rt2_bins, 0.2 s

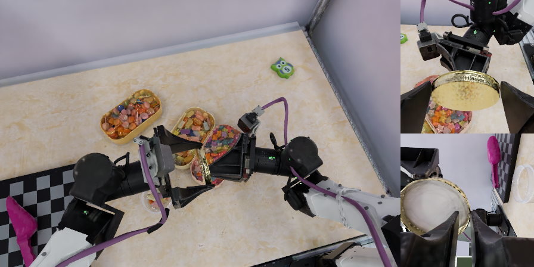R 282 -64 181, 38 93 -1, -1 -1 -100, 14. L 281 -41 237, 4 -100 -1, -100 -4 3, 84. Camera 152 0 740, 36 -10 -93, -24 -97 1

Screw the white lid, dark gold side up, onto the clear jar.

0 127 116 123 125 126 127 200 128 151 127 132 140 135 48
